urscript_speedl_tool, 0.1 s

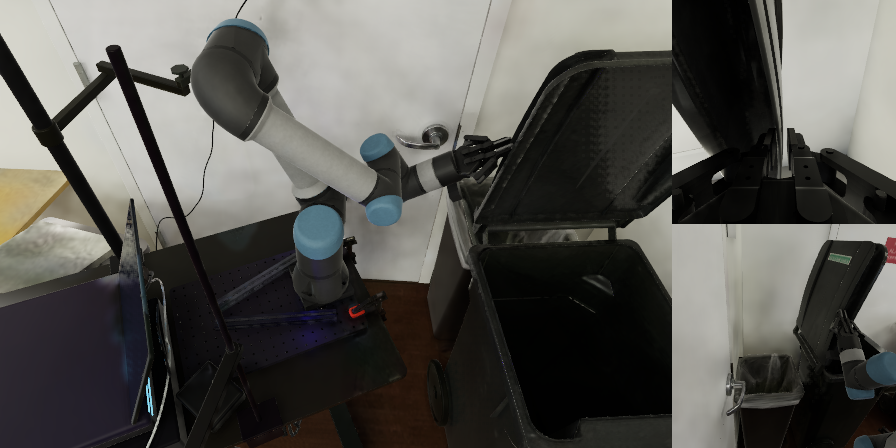R 372 610 761, 83 -55 -6, -5 -18 98, 12. Camera 1014, 0 75 66, 100 0 0

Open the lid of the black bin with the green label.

speedl(in_tool([0.011, 0.059, -0.004, -0.11, 0.01, -0.16]), a=5)
rq_move(219)
